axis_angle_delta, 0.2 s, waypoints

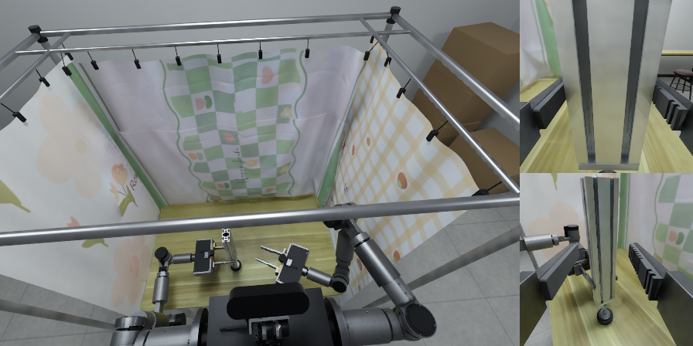R 285 -1 348, 48 87 -12, 87 -49 -1, 45. L 351 134 187, 0 -100 1, -100 0 0, 61. Camera -45 10 1294, 62 -3 -79, -8 -100 -2

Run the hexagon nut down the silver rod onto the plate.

right rotation: -0.09 0.99 0.11 0.1; gripper: 4.5
left position: 0.0 0.0 -0.6; rotation: 0.05 0.99 0.16 0.5; gripper: 2.0
